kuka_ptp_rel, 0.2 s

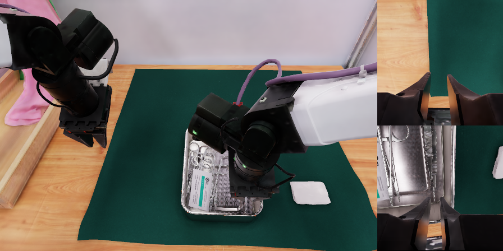R joints 55 89 52 -45 23 56, 184 -115 54, 39 -12 -91, -7 -99 10, 14. L joints -27 83 62 -49 -10 -25, 265 188 119, 36 1 -93, 0 -100 -1, 25. Camera -69 -10 494, 71 2 -70, 2 -100 -1

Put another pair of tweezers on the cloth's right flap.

R: PTP_REL {A1 -0.18, A2 0.30, A3 -0.72, A4 0.87, A5 -0.09, A6 -0.01}
R: GRIP(13.0)
L: GRIP(26.3)
